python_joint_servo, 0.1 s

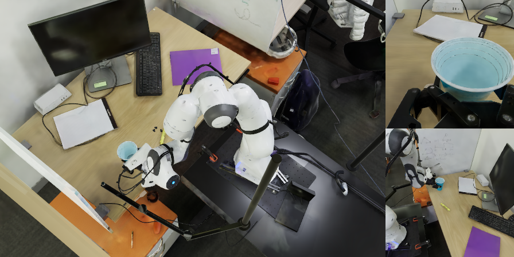R joints 41 24 15 -135 -112 125 -28, 430 384 113, 87 0 -49, 1 -100 2, 82. Camera -263 709 1733, 31 -34 -89, -75 -66 0
arm.servo_j([0.721, 0.422, 0.255, -2.361, -1.960, 2.181, -0.495])
arm.gripper.move(0.082)

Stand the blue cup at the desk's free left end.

arm.servo_j([0.746, 0.501, 0.266, -2.324, -2.093, 2.199, -0.442])
